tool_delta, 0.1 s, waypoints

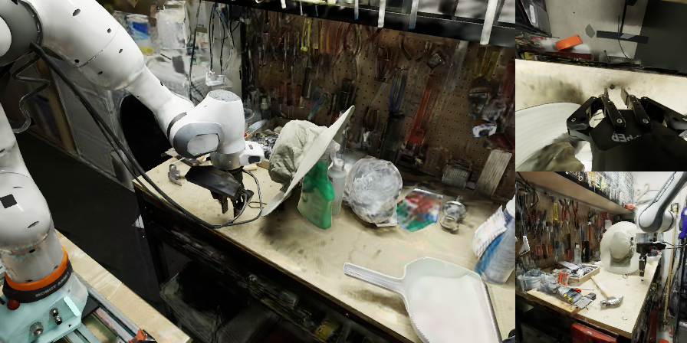R -73 652 736, 0 100 0, -85 0 52, 35. Camera 693, 0 58 82, 100 0 0

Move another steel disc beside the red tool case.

R500499504501501499499
